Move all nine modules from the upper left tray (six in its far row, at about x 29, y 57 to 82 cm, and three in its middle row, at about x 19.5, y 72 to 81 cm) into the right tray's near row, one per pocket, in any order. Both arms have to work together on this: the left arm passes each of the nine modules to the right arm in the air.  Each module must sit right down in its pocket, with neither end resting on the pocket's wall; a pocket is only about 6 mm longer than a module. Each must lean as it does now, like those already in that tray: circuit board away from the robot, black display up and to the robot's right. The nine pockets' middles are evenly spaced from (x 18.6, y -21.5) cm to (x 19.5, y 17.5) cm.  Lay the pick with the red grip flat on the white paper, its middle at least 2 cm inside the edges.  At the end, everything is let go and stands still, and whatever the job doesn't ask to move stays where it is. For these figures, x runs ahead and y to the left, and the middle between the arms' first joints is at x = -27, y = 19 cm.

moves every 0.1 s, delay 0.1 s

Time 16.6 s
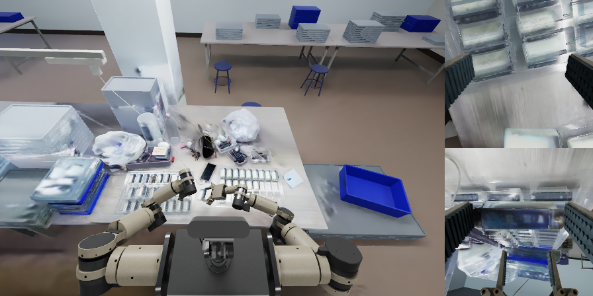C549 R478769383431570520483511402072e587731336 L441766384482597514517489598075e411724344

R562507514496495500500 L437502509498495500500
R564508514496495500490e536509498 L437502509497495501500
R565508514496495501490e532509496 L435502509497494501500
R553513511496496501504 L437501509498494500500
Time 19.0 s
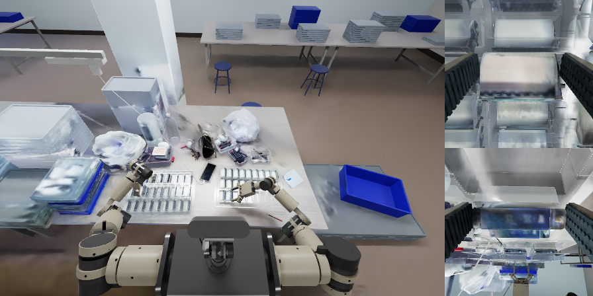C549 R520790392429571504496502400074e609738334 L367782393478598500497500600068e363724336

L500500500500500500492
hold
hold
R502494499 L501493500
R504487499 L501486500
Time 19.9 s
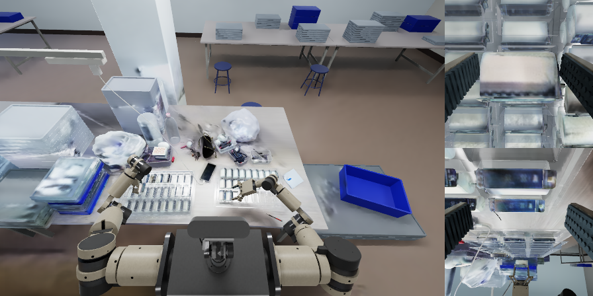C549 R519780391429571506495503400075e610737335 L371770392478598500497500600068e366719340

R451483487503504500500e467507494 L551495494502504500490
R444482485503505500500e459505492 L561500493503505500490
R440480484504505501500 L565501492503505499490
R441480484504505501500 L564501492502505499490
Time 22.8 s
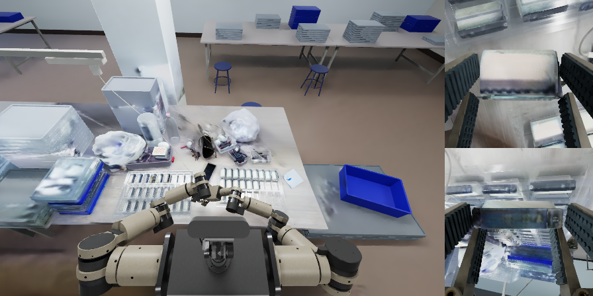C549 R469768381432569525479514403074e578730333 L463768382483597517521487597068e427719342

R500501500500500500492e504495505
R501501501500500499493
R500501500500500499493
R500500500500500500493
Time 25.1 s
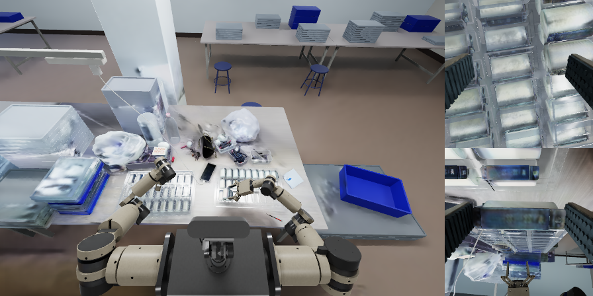C549 R518773389430570508493505400072e613736336 L402767399476596511510492599075e386720346

R545516509498498500490 L438500519499496502500
R525516504 L437500519499495503500
R508515503500500500504e497507495 L438500518498496503500
R503508500e495506496 L439500518499496502500
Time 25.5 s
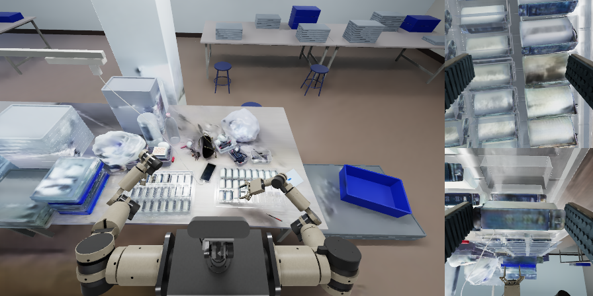C549 R533779392429570504496502400072e621736335 L378767406473596507505494600075e375714346

R500501499499500500490 L438501518499495502500
L448507514499497502500
R500500501500500500504 L456513512499498502500
L472514506
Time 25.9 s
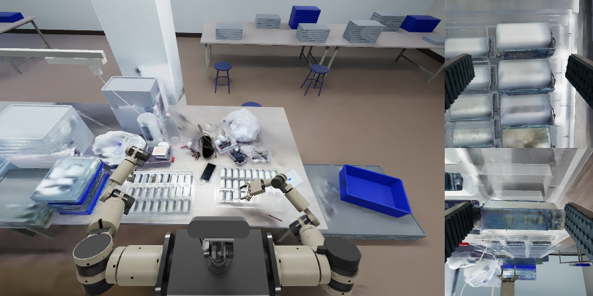C549 R534781392429571504496502400072e620737334 L350771415470595504500496600075e371703348

R500499500500500500490 L489512501
L496507501
R500500500500500500504
hold
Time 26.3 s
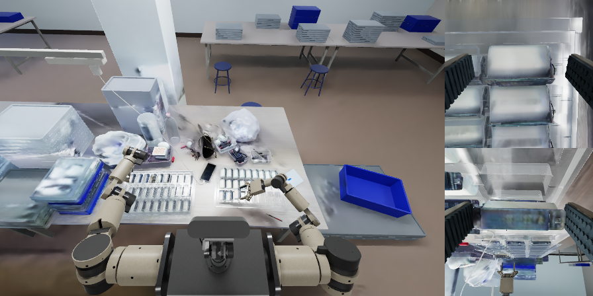C549 R534781392429571504497502400072e620737334 L345775416469595503499497600075e373700349

R500500500500500500490
hold
R500500500500500500504
hold
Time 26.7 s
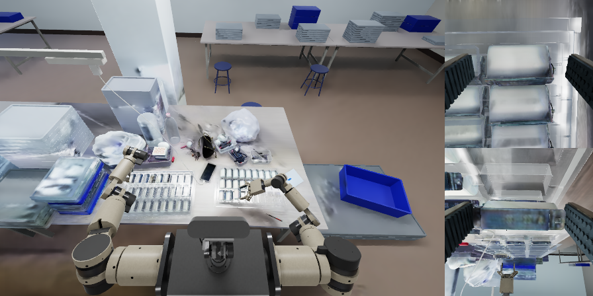C549 R534781392429571504497502400072e620737334 L345775416469595503499497600075e373700349

R499507500501500500490 L496507500500499500500
R498513501501500499490 L494514500
R497515500500500499504 L495514500
R497515499 L496513500
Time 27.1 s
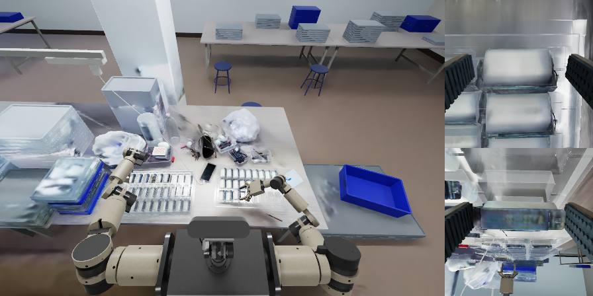C549 R533784392430571504496502400072e619738333 L343778416469595503498497600075e374700350

R498513499500500500490 L498507500500500499484
R498511500 L500501500500500499484
R498506500500500500514 L500500500500500500488
R499501499500500500505 L500500500500500500492
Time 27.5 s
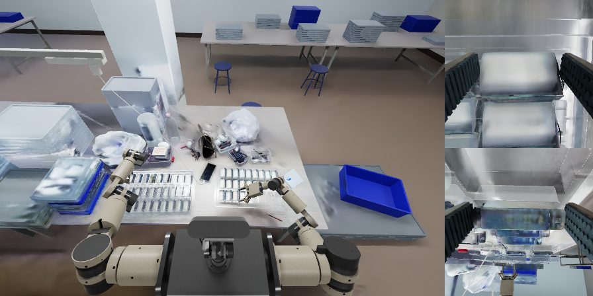C549 R532790392430571505496503400072e618740332 L342781416470595503498497600068e375699350

L500500500500500500492
L500500500500500500492
hold
hold
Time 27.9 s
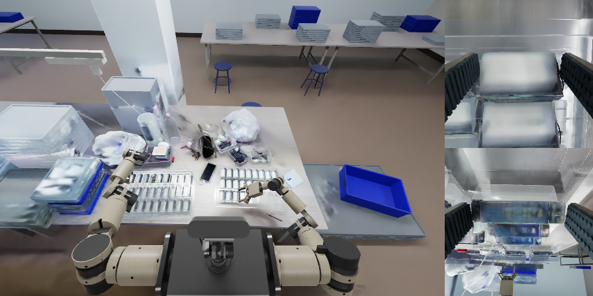C549 R532790392430571505496503400075e618740332 L342781416470595503498497600068e375699350

R502492500 L501493500
R505484500 L501485500
R498477499 L504474499
R491473497501501500500 L508465499
R469477494502503500500 L523476495501501500490
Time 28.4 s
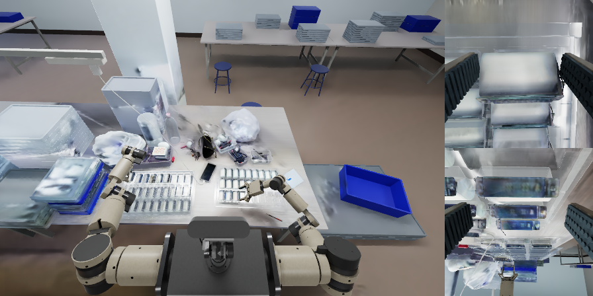C549 R532782391430571505496503400075e618738333 L344772415470595502498497600068e372700349

R448483491503504500500 L537488491502502500490
R438484488504504501500e459507497 L548498486502503500490
R435483487503505501500e452506495 L558501483502504500490
R431482485503504501500 L562502483502504500490
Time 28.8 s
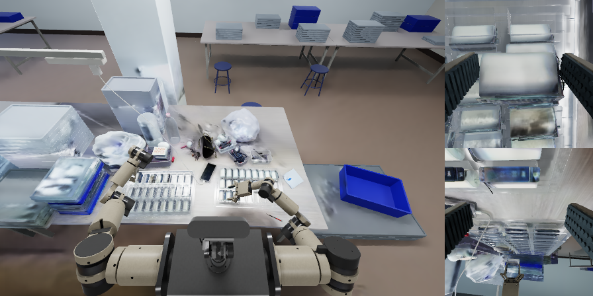C549 R510774387431571514488507401075e606739333 L362767410470595506502494600068e371708347

R432482486504504501500 L562502483502504499490
R438483486503504500500 L562502483502504499490
R444485488503504500500 L562501482502504500490e535520500
R461489492502502501500 L563501482502504499490e539517499
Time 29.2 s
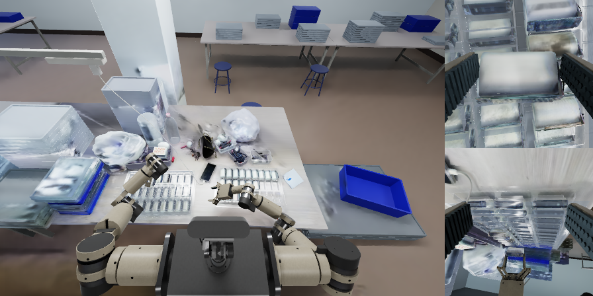C549 R482767382432569522481512403075e586737331 L389767403470595510507491599068e381718346

R477493493501501500500 L563502482502504499490
R490497498 L563501482502504500490
R497499499e505494507 L562501482502504500490
Re509494509 L563501482502504499490
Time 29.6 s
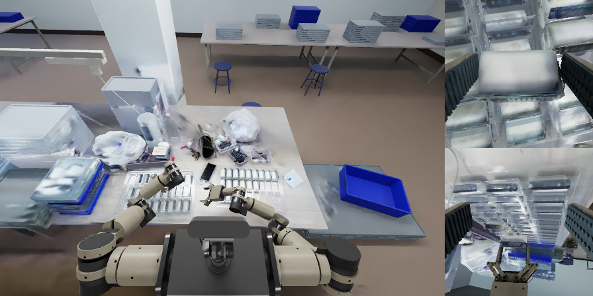C549 R473764380432569525479514403075e578734330 L417767395471594515513488598068e399723346

L563500482502504499490
L563500482502504500490
L562500482502504500490
L555500483502503499490
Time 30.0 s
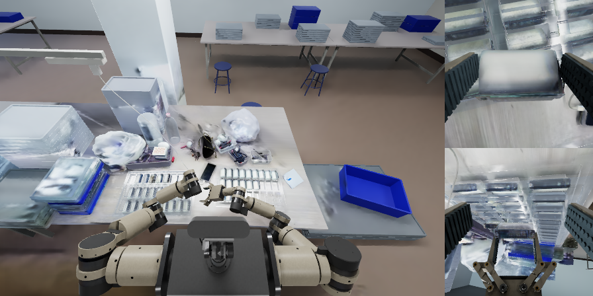C549 R473764380432569525479514403075e580732332 L444767388472594520519485597068e418723343

Re506495507 L549500485501503499490
Re507495507 L533500490
L519500494
L509500497
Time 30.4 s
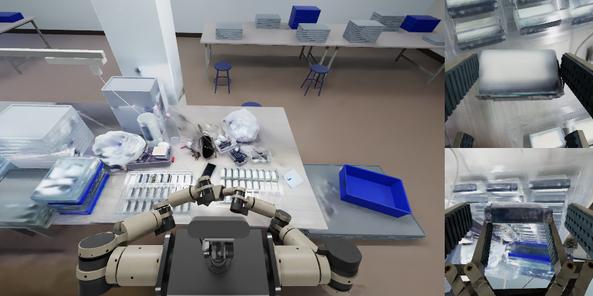C549 R473764380432569525479514403075e581731334 L462768382474594522522484596068e431720340

L502499500
hold
Le502504497
Le502504497
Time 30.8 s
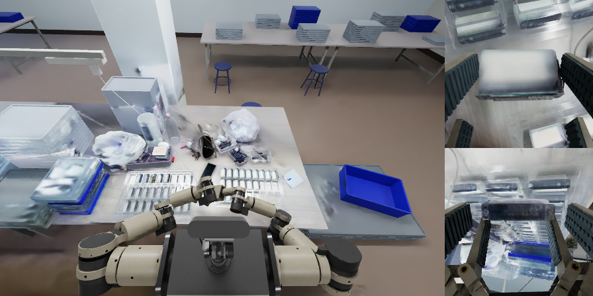C549 R473764380432569525479514403075e581731334 L464767382474594522522483596068e432719339

hold
hold
hold
hold
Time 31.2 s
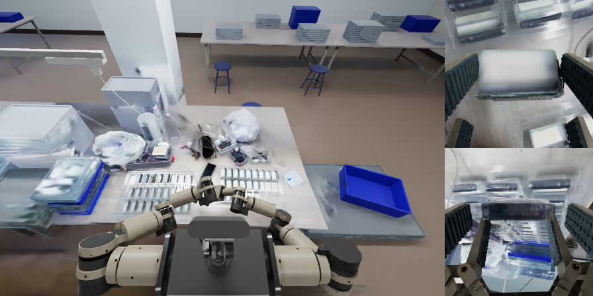C549 R473764380432569525479514403075e581731334 L464767382474594522522483596068e433720339

hold
hold
R495503502499499500500
R490507504499498500500
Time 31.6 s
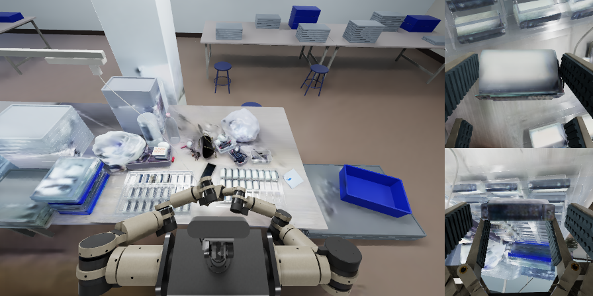C549 R472764380432569524479514403075e581731334 L464767382474594522522483596068e433720339

R491507504
R493507503
R496504501500500500490
R499501500500500500490
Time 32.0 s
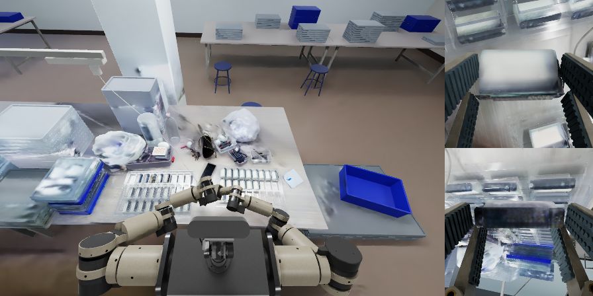C549 R469767381432569523480513403074e578729334 L464767382474594522522483596068e433720339

R500501500500500500492e502496504
R500501500500500500493e502496504
R500500501500500499493
R500500500500500499493
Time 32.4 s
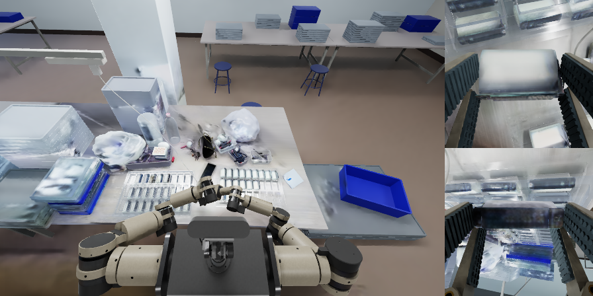C549 R468767381432569523480513403072e579728335 L463767382473594522522484596068e433720339

hold
hold
hold
L500500500501500500514
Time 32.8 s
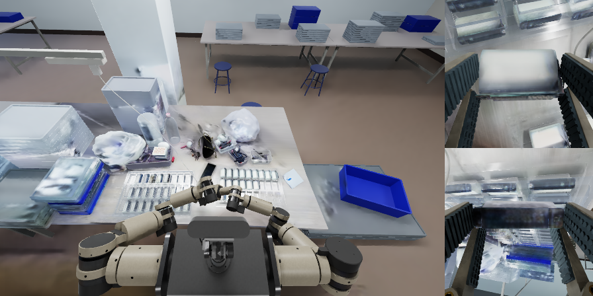C549 R468767381432570523480513403072e578728335 L463767382474594522522483596068e433720339

L500500500501500500509
L493498499500501500507
L486495499
R507501501 L471496505499499500500
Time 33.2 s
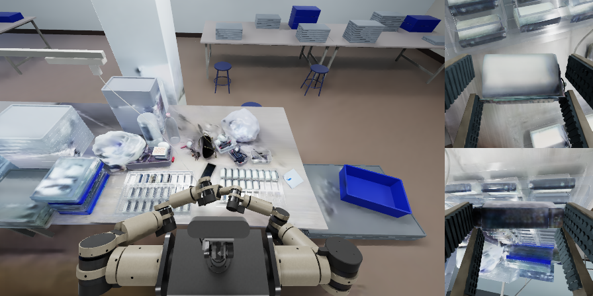C549 R468767381432570523480513403072e579728335 L461767382474594523522483596075e430721339

R513501502500499500490 L458497510499497500500
R529503504499498500490 L447499517499496500500
R542504505498497500490 L440501521497496499500
R553505508498497500490 L438501522497496499500
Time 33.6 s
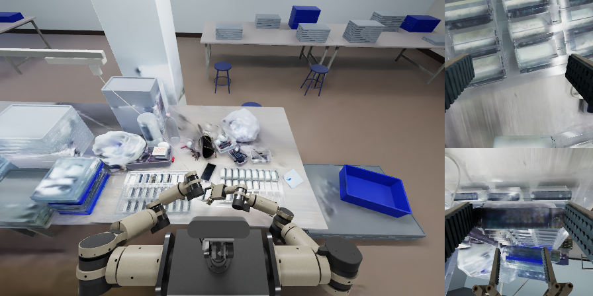C549 R478768382431570521483512402072e587731336 L442766387474595519518486597075e418724343

R559505508497497501490 L438500523498495500500
R561505508497497501504 L437500522498495500500
R563506509498497500500e538513492 L437501522498496500500
R563506509498497500490e533512490 L436501523497495500500
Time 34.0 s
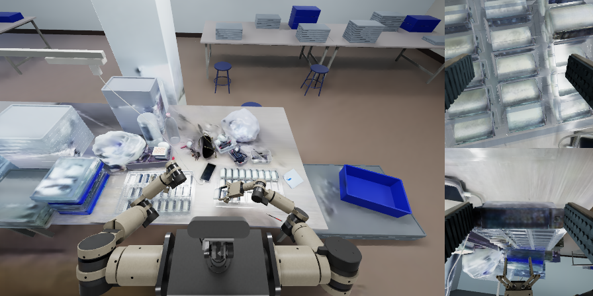C549 R504771386430570514489508401072e607734337 L414766397474596513512490599075e398723346

R560505508497497500490 L436500522497495500500e459482504
R562505508497497500504 L437500522498495500500
R562505509498498500500 L436500522498495500500
R553511508498498500490 L437500521497496500500
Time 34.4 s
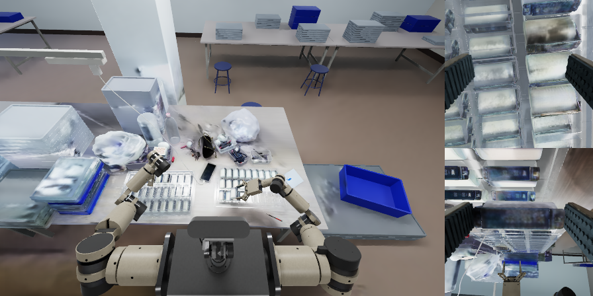C549 R531773389429571507494504400072e621737334 L387767406474596507505494600075e383715348

R542517506e512504493 L438500521497495500500
R524516504499499500504e502507494 L446507517498496500500
R507514501 L453514514499497500500
R502507500500500500490 L471515507
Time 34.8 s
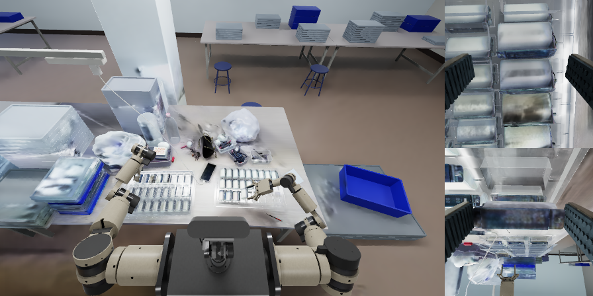C549 R546780391429571504496502400072e627738331 L362770415474597502500497600075e376704350

L488512501
R500500500500500500504 L495508501e506496502
Le506496502
R500500500500500500490
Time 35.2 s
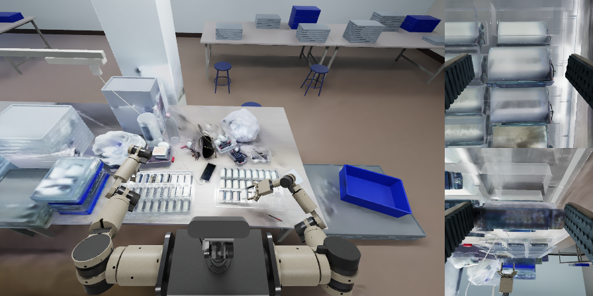C549 R546781391429571504496502400072e627738331 L356775416474597502498498600075e377701351

hold
R500500500500500500504
R499507500 L498507500499499500500
R499513501501500499490 L496515500
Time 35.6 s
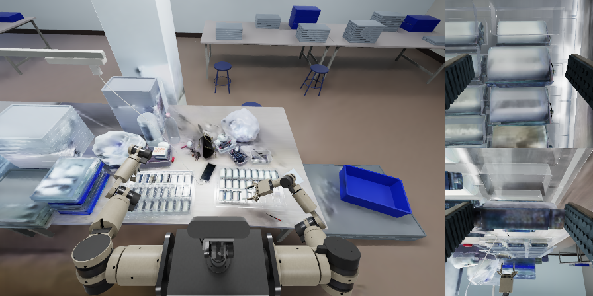C549 R546781391429571504496502400072e627738331 L356775416474597501498498600075e378701351

R498516500 L496514500
R497516499500499499504 L496513499
R497513499 L498507499499500500484
R498511500500500500490 L499502500499500499484e505492502
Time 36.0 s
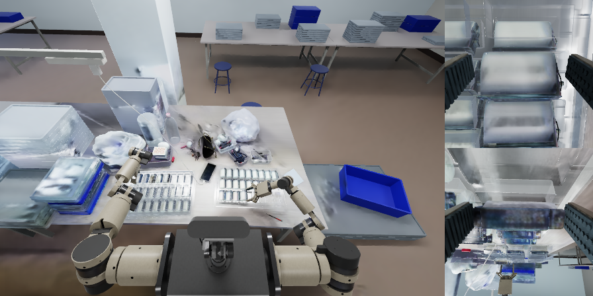C549 R545788391430572504497503400072e625740330 L354781416475597501497499600074e381699352

R499506500500500500514 L500499501500500500488
R499502499500500500505 L499499500500500501492e498504499
L500500500500500500492e497505499
L499501500500500500492
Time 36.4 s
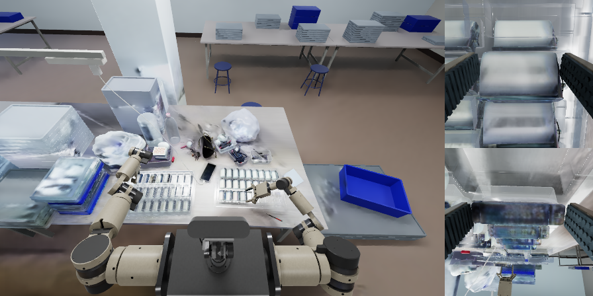C549 R544790391430571504497503400075e625740330 L354781416475597500497499600068e382696352

hold
hold
hold
Le498504499
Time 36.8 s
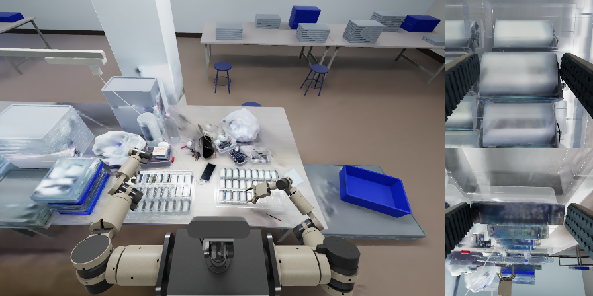C549 R544790391430571504497503400075e625740330 L354781416475597500497499600068e382696352

Le498505499
Le498505499
Le498505499
R503492500 L501492500
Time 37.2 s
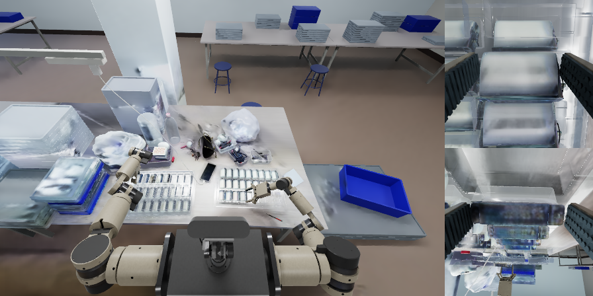C549 R544790391430571504497503400075e625740330 L354781416475597500498499600068e381696352

R505484500 L501484500
R499478499 L505473499e481507495
R493473498500501500500 L509465498e481505495
R472479496502503500500 L524478494502502500490
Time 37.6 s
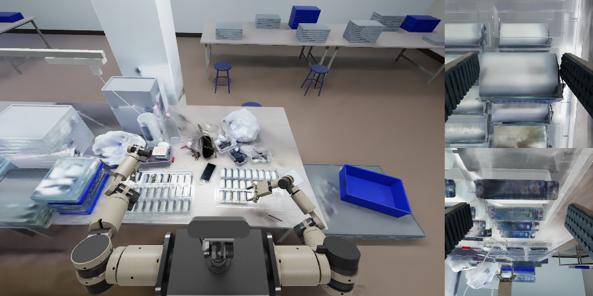C549 R544782391430572504496502400075e625739331 L356772416475597500497499600068e378697351

R451486494503503500500 L540489489502503500490
R441487490502503501500 L551499482501504499490
R435485490503504501500e457508500 L560502480502505499490
R433485489503504501500e451505499 L563504479502505500490
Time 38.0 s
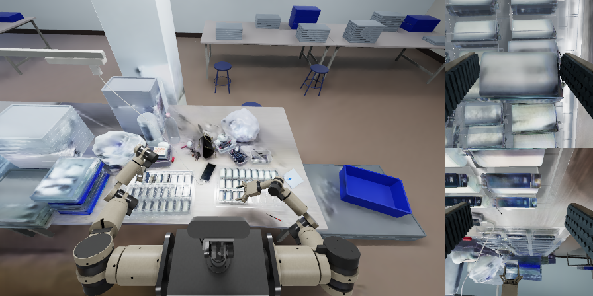C549 R523775388431571511490506401075e616740332 L374766410475597505501496600068e376707349

R432484488502503501500 L564504479502505500490
R433485488503503500500 L564503478501505500490
R434485489503504501500 L564503478501505500490
R439485489502503501500 L566502479502505499490
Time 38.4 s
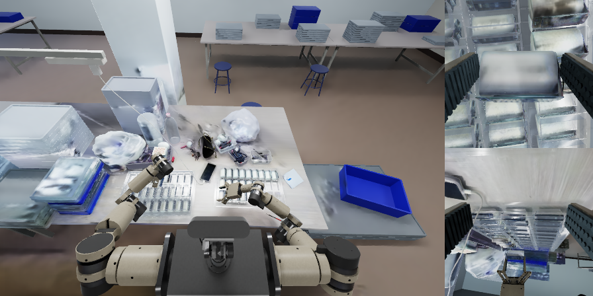C549 R494769383431570519483511402075e595739331 L402767402475596510507492599068e386716348

R446487491502503500500 L566502478502506499490
R463491494 L565503477501506500490
R477495496502501500500 L565503477501505500490
R490498499 L564502477502505500490e548505491
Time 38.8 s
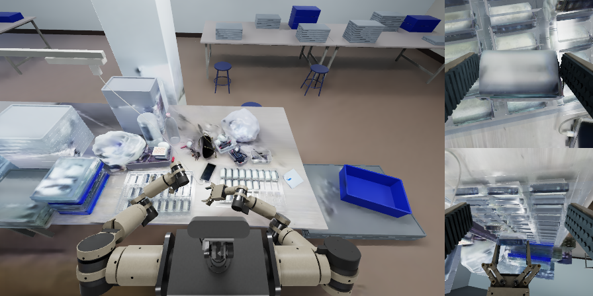C549 R474764380432569524479513403075e580734331 L430767393477596515513488598068e404720347

R498499499e505495507 L563502477502506500490e550503488
Re508494509 L558502479501506500490
L551501481501505500490
L536501486501503500490
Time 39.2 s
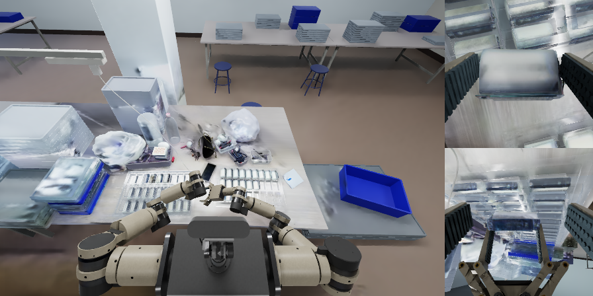C549 R473764380432569525479514403075e580733332 L455767385478596519519485597068e422721343

L522501490
L510501494e511501494
Re505496505 L502501497e505503496
Re504497505 L502502497
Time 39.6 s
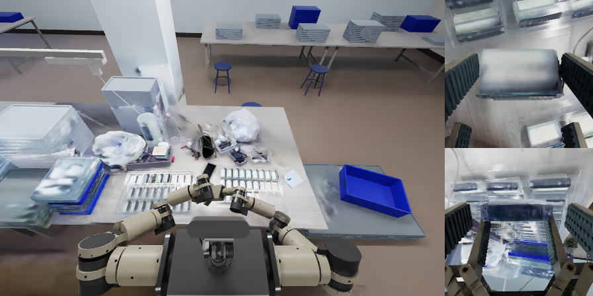C549 R473764380432569525479514403075e580732332 L463767383478595520520484597068e430720341

L502502498
L501501498
L501501498
hold
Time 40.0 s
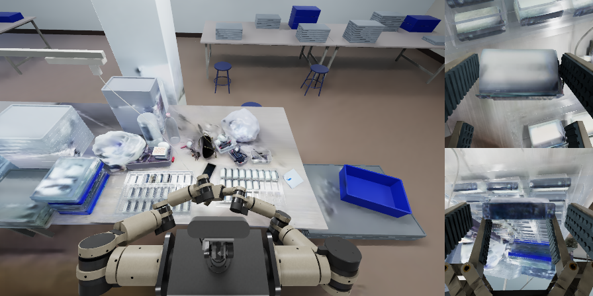C549 R473764380432569525479514403075e581732333 L463768382478595520521484597068e430720340

hold
hold
hold
R495505501499499500500
R490510502
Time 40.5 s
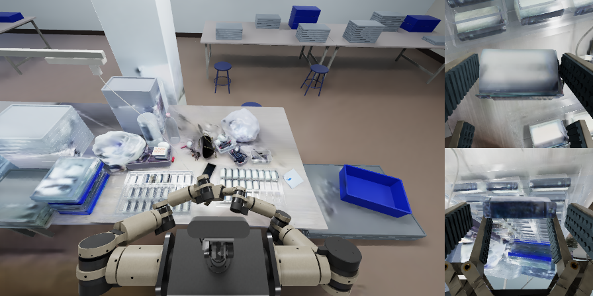C549 R472764380432569524479514403075e580732333 L464768382478595520521484596068e430720340

R491509503
R493508503
R496504501500500500490
R499501500500500500489e504496505
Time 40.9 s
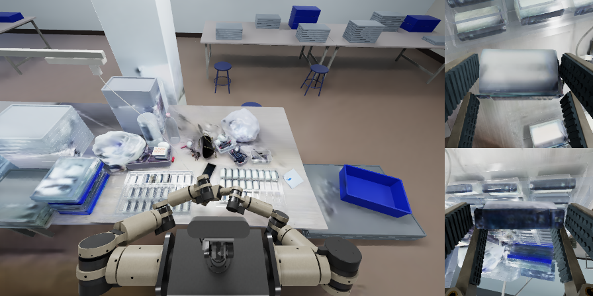C549 R469768381431569524479513403074e578730333 L464768382478595520521484596068e430720340

R500500500500500500492e504496505
R501500501500500500493
R500500500500500500493
R500500500500500500493
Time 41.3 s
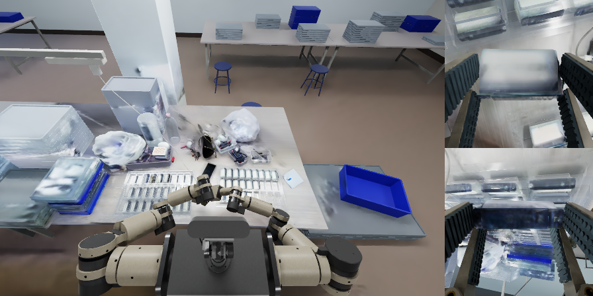C549 R469768381431569524480513403072e578729334 L464768382478595520521484596068e430720340

hold
hold
L500500500500501500514
L500500500500501500509
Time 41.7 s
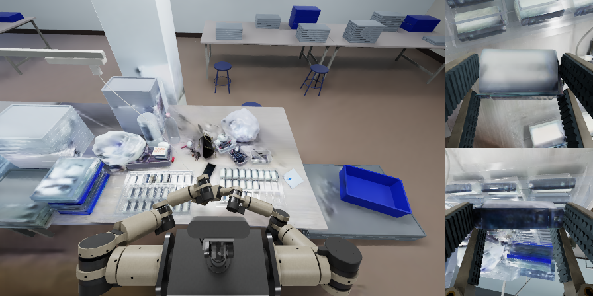C549 R469768381431569524480513403072e578730334 L464768382478595520521484596068e430720340

L492497499500500500507
L485495499
R508501501 L470496506499499500500
R516502501499499500490 L457497513498498500500
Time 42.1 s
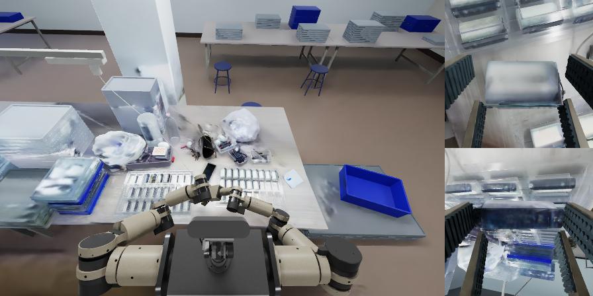C549 R469768381431569524480513403072e580730334 L458766382478596520521485597075e426721341

R535503503498498500490e532508507 L446499520498496500500
R551503506498497500504 L438501525497495499500
R561505508498497500500 L437501526497495499500
R568506508498497500490 L437501526497495500500
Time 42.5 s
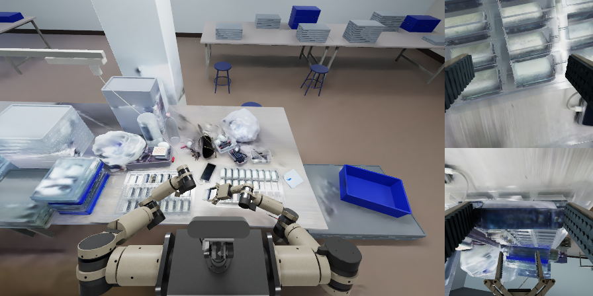C549 R487769383430569519484510402072e594733336 L434766391478597515516489598075e409722345

R568505508498497500490e544515491 L436501526497495500500
R568505508498497500490e539513489 L436500526497495499500
R567505507498497501504 L436500525497495499500
R568505508498497500500 L436500525497495500500
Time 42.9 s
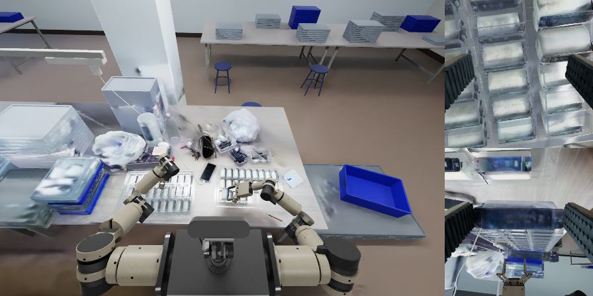C549 R517771386429570512489507401072e614738334 L406767402479597508508494599075e392717348

R569505509497497499490 L437500525497494500500
R568504509498497500490 L437500525497494500500
R561509508498498500504e522500491 L444507521497496500500
R554515506498498500500e514501493 L451513517497497500500
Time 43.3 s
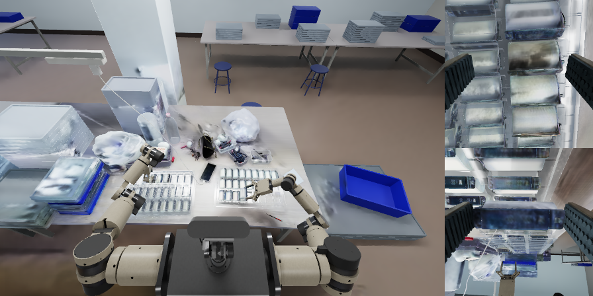C549 R543773389429570506494504400072e630736331 L382768412479598502501498600075e382707350

R530516503499499501490 L470515509
R511516502 L488512502
R503509500500499500504 L496508501
R501502500
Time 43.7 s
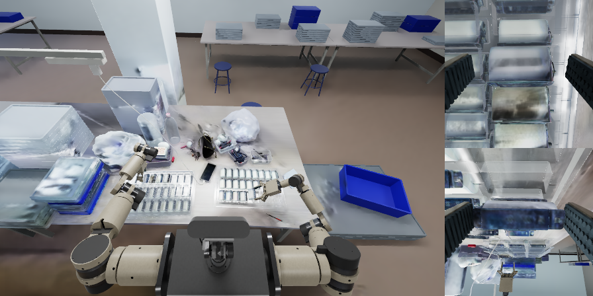C549 R558781391429570504496502400072e634737329 L368775417479598499498500600075e385696353

R500500500500500500490
hold
R500500500500500500504
hold
